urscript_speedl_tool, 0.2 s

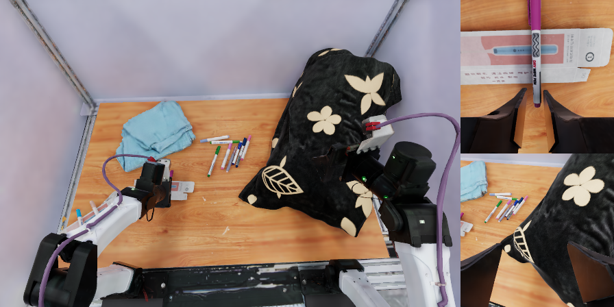R 266 569 314, -34 39 86, 94 13 31, 88. L -224 872 301, 4 88 47, 100 -1 -7, 25. Camera 902, 1 87 49, 100 -1 0

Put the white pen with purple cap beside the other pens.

speedl(in_tool([0.000, 0.000, 0.000, 0.00, 0.00, 0.00]), a=5) # right
rq_move(0) # right
speedl(in_tool([0.002, -0.003, -0.001, 0.00, 0.00, 0.01]), a=5) # left
rq_move(183) # left
